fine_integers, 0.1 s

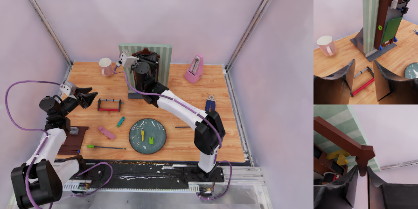R 457 -35 372, 100 -1 0, -1 -39 92, 15. L 333 253 254, 80 -60 3, -60 -80 0, 36. Camera -120 -49 917, 50 -1 -86, 1 -100 2
45667,-3500,37221,14981,9797,14902,1535,33300,25266,25381,18149,-6136,18794,3636

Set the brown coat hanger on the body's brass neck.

45497,-3350,36965,14985,9839,14832,0,33299,25244,25369,18153,-6111,18784,3600
